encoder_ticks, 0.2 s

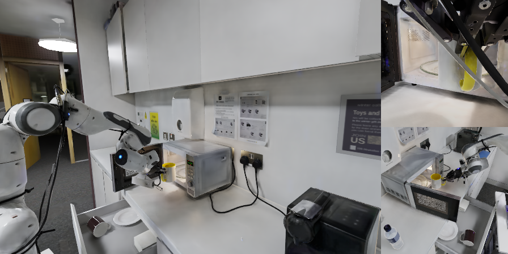R joints 2 2 -3 -125 135 170 -138, 650 -33 143, 85 11 -52, 13 -99 0, 15. Camera -89 -780 556, 80 58 -15, 59 -81 -2
2075,2074,2018,622,3579,3983,479,15

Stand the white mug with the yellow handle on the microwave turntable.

2078,2090,2023,661,3556,4017,513,0
